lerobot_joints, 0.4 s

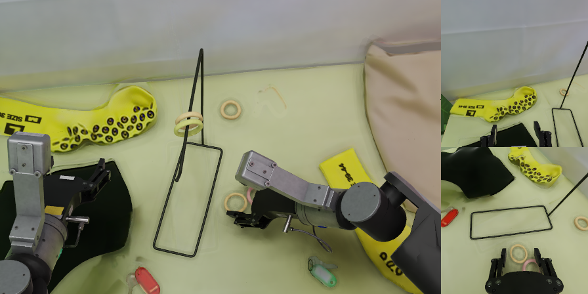R joints 22 39 -45 -97 21 36 31, 428 -34 42, 31 64 -71, 90 -44 -1, 52. L joints 8 18 2 -126 -23 60 7, 464 218 164, 80 -12 -59, -16 -99 -1, 70. Camera 172 21 983, 35 -3 -94, -8 -100 0
{"right_j1.pos": 21.9, "right_j2.pos": 39.1, "right_j3.pos": -44.9, "right_j4.pos": -96.6, "right_j5.pos": 21.1, "right_j6.pos": 35.7, "right_j7.pos": 31.4, "right_grip.pos": 74, "left_j1.pos": 8.2, "left_j2.pos": 18.3, "left_j3.pos": 2.4, "left_j4.pos": -126.1, "left_j5.pos": -23.4, "left_j6.pos": 60.3, "left_j7.pos": 6.7, "left_grip.pos": 100}

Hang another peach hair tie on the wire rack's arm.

{"right_j1.pos": 24.3, "right_j2.pos": 36.2, "right_j3.pos": -47.9, "right_j4.pos": -93.3, "right_j5.pos": 18.7, "right_j6.pos": 39.4, "right_j7.pos": 31.4, "right_grip.pos": 74, "left_j1.pos": 8.2, "left_j2.pos": 18.3, "left_j3.pos": 2.4, "left_j4.pos": -126.1, "left_j5.pos": -23.4, "left_j6.pos": 60.3, "left_j7.pos": 6.7, "left_grip.pos": 100}
